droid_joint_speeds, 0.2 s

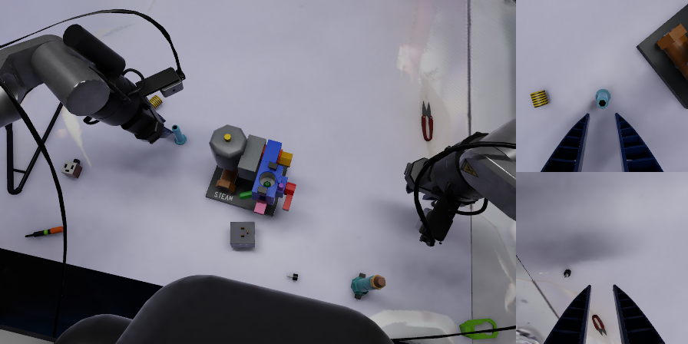R joints -91 -81 87 -103 87 -67 -35, 418 -285 101, 12 0 -99, 18 98 3, 28. L joints -76 82 -76 -96 98 56 101, 453 268 87, 25 -23 -94, -67 -74 0, 33. Camera 127 -17 776, 36 8 -93, 22 -98 0

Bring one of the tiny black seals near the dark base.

[0.07, -0.06, 0.00, 0.18, -0.03, 0.06, -0.27, 0.72, 0.00, 0.00, 0.00, 0.00, 0.00, 0.00, 0.00, 0.67]
